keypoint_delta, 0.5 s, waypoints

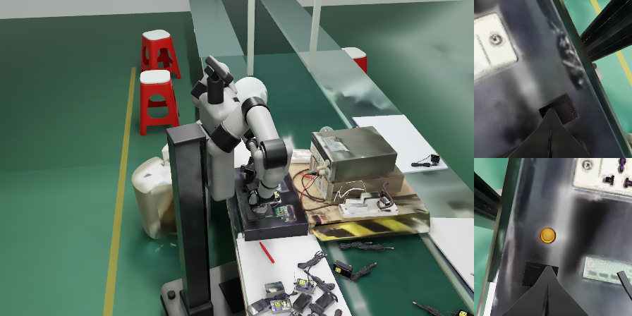R 69 1200 1334, -15 87 48, 95 0 31, 0. L 47 1201 1526, -26 85 -45, -95 -14 29, 0. Base. Camera 1277, 0 56 83, 100 0 0

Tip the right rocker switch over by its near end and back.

R513460475503501500503501499 L512464517499499500499499500 B500500500
